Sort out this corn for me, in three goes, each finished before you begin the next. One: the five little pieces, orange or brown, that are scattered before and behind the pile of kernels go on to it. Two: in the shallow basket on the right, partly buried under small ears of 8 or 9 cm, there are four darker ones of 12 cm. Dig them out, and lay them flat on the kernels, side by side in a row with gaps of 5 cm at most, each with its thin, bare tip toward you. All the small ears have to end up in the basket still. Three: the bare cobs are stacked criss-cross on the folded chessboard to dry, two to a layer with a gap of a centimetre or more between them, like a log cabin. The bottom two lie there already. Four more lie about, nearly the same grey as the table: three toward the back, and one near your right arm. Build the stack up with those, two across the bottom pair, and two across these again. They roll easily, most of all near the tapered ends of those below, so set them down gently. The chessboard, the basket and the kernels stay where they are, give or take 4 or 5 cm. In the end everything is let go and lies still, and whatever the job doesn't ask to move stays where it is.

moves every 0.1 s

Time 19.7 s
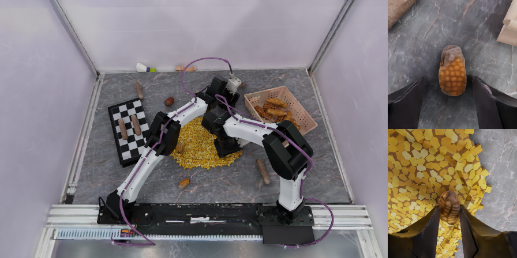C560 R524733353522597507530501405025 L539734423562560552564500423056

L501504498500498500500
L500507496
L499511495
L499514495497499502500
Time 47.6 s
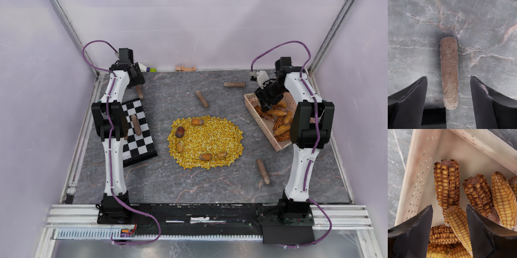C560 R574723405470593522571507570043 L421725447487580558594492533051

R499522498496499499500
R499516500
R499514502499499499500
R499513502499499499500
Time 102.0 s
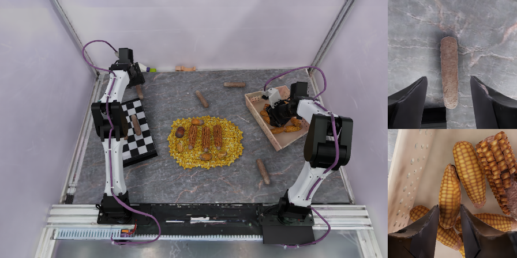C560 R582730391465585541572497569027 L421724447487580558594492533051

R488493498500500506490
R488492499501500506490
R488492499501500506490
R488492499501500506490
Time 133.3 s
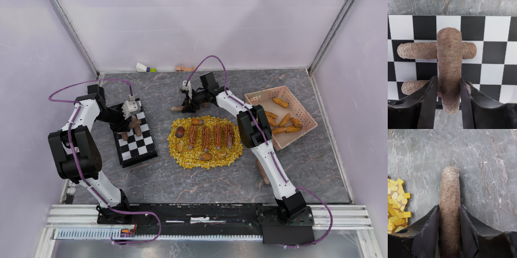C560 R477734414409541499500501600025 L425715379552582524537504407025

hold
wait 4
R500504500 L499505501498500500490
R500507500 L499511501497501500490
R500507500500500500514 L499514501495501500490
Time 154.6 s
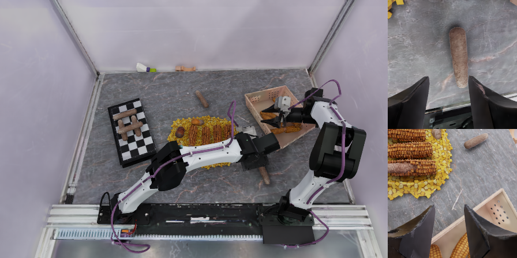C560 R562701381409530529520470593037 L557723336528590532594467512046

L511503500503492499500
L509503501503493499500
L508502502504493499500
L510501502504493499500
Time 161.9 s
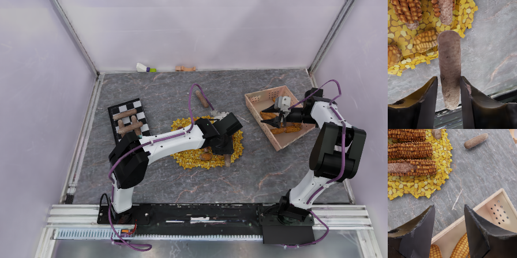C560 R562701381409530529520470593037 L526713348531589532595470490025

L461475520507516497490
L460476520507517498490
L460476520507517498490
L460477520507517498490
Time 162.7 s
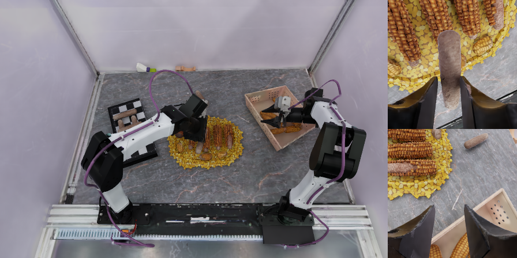C560 R562701381409530529520470593037 L500709361535588531591476467025

L455482514506517502490
L454483512505517503490
L453484511504517503490
L453485510504518503490
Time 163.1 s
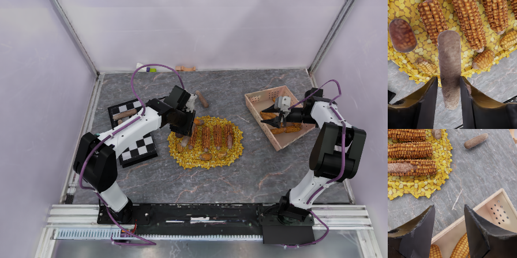C560 R562701381409530529520470593037 L487707367535589530588481456025

L453484509503518503490
L454483509503518503490
L455481509503518503490
L457478512504518502490
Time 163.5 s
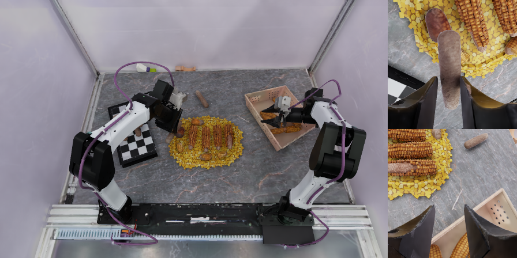C560 R562701381409530529520470593037 L472708371532591525583485447025

L459476515504519502490
L459477515504519502490
L459482514502519502490
L458487512500519502490
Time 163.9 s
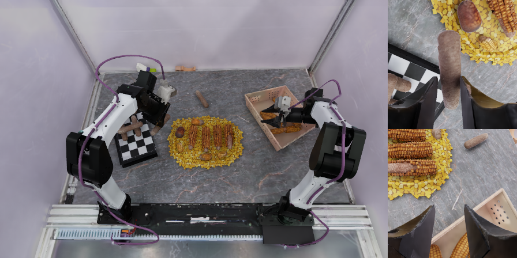C560 R562701381409530529520470593037 L461703376532591525577490437025

L458489511499519502490
L459488511499519502490
L459486510499519501490
L460486510498519500490
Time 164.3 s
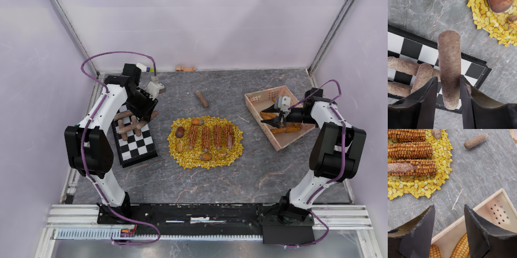C560 R562701381409530529520470593037 L445702383530593519568493427025

L459487509497519500490
L459491508497519499490
L459494507496519499490
L461496505496518498490
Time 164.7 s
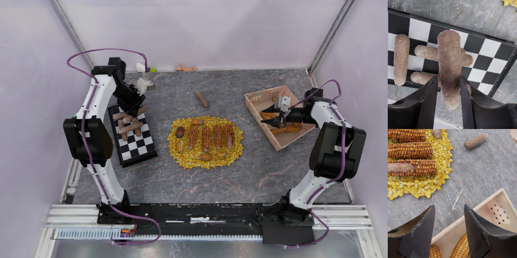C560 R562701381409530529520470593037 L432702389529595513558493419025

L464503505496518497490
L470508502496518496490
L475510500497517496490
L485504498498513495490
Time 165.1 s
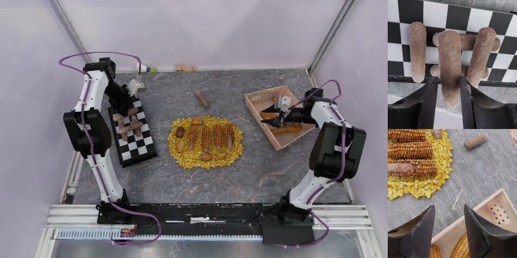C560 R562701381409530529520470593037 L421708392529595505547491412025

L493503497499511495490
L498502497500509495490
L499504497500508495490
L500502497499505495490
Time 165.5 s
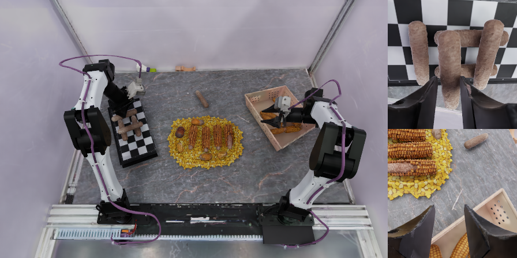C560 R562701381409530529520470593037 L419711392529596503540490409025

L500504496499504495490
L501505494498502495490
L501505494499502495490
L501506494498501495490
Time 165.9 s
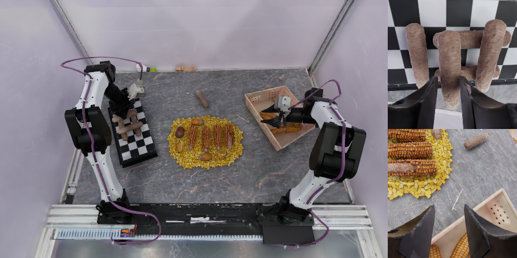C560 R562701381409530529520470593037 L419713392530595501538489408025

L501507495499501495490
L500507496499501495490
L500505496499501495490
L500502496499501495490
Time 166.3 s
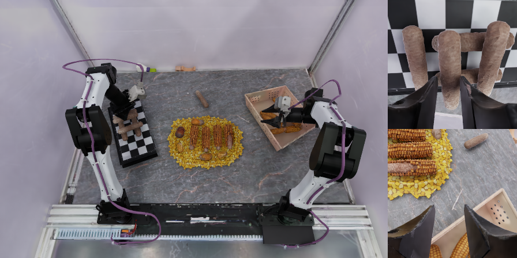C560 R562701381409530529520470593037 L419715392530595500537489408025

L500500496499500495490
L501498495499500495490
L501498495499500495490
L501498495499500495490
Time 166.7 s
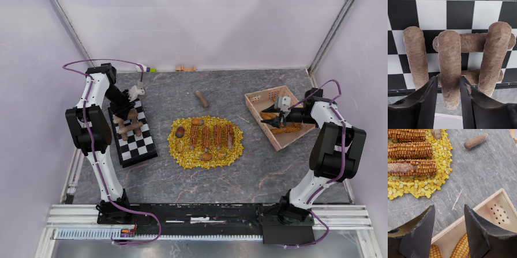C560 R562701381409530529520470593037 L419716392531595501537489408025

L501498495499500495490
L501499495499500497490
L502499496
L503499496
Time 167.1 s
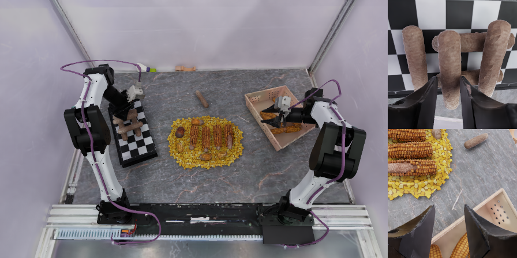C560 R562701381409530529520470593037 L419716392534594501537487408025

L502498498
L501497498
L501497498
L501497499
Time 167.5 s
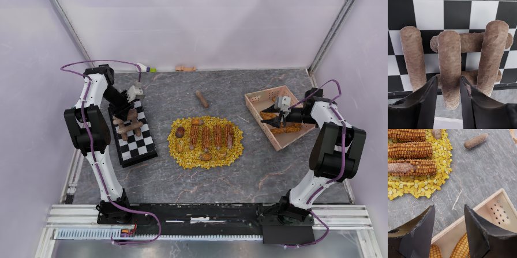C560 R562701381409530529520470593037 L419716392534594500537487408025

L501498499
L500498500
L500498500
L500497501
L500497501
L500497501
L500497501
L499498501
L499498501
L499498501
L499498501
L500498501
L501499498
L502500495500500500490
L502501492499500500490
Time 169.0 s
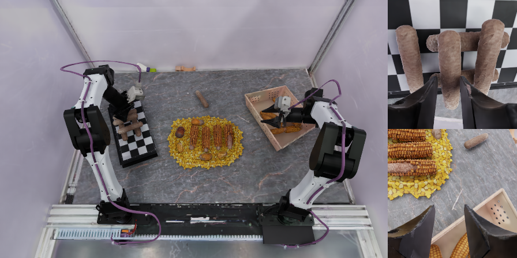C560 R562701381409530529520470593037 L419716390534594499537486408025

L502502494
L502506496
L502509497499500500490
L502508500
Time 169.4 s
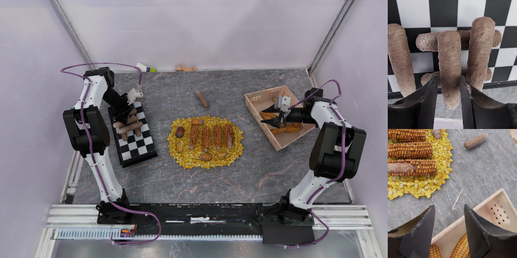C560 R562701381409530529520470593037 L420716387535594497537483409025

L501506502
L501505503
L501505503
L501504503
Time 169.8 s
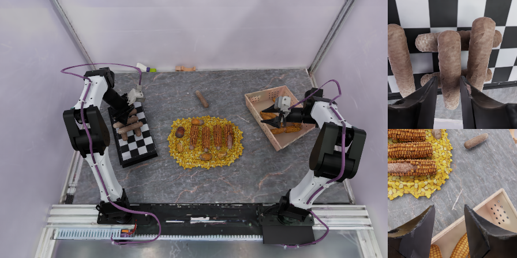C560 R562701381409530529520470593037 L420717387535594497537484408025

L501504503
L501504502
L501504501
L501503500
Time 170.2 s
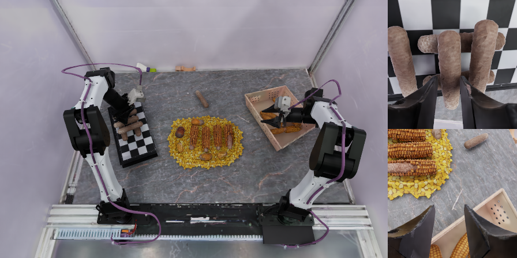C560 R562701381409530529520470593037 L420717388534594498537485408025

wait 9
L500501500
L499500501
hold
L499500502
L499500503
L499500503
L499500503
L499500503
L499500503
L499500502
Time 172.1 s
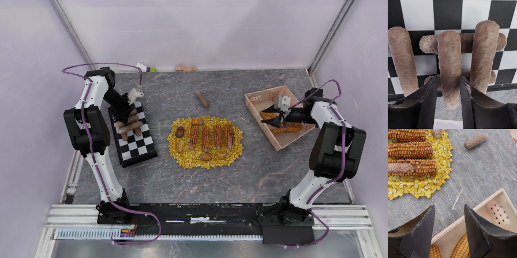C560 R562701381409530529520470593037 L420717389534594498537485408025

hold
hold
hold
L500500500500501500514
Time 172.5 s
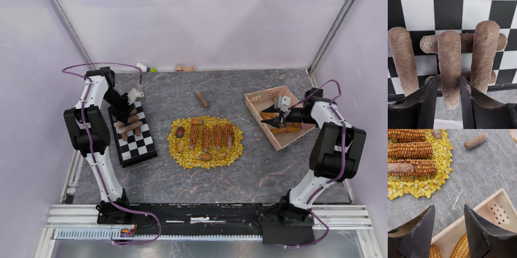C560 R562701381409530529520470593037 L420717389534594498537485408025

L500500500500501500511
L500500500500501500510
hold
hold
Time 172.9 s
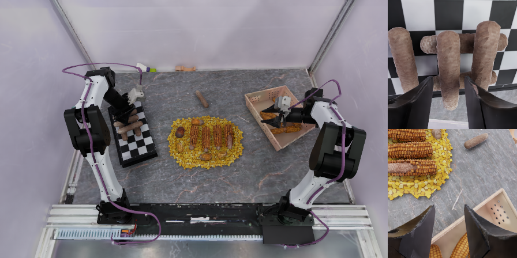C560 R562701381409530529520470593037 L420717389534594498537485408036

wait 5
L499488501502500500500
L499478502504499500500
L499464503507499501500
L499454502509499502500
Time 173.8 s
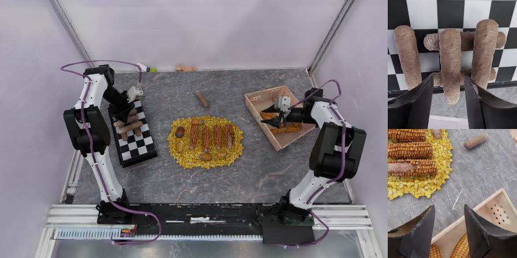C560 R562701381409530529520470593037 L420714390534594499537486408036

L496450507511499504500
L494447513514499505500
L491470520514499506500
L490494521511499507500
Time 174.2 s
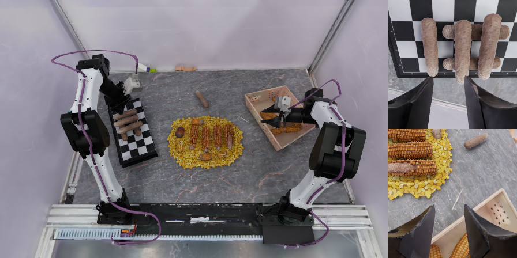C560 R562701381409530529520470593037 L418703394530595509537497407036

L492506516508499506500
L492514518507500505500
L493518517505500504500
L494520517505500504500
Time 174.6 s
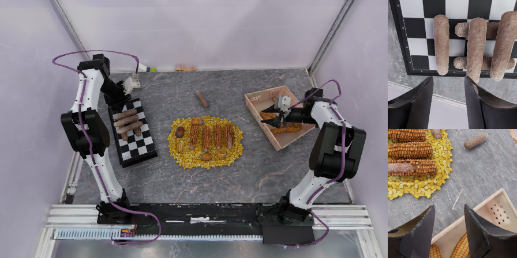C560 R562701381409530529520470593037 L416705398526596514537504407036

L495522515503500503500
L496521512502500503500
L497519510
L498517508
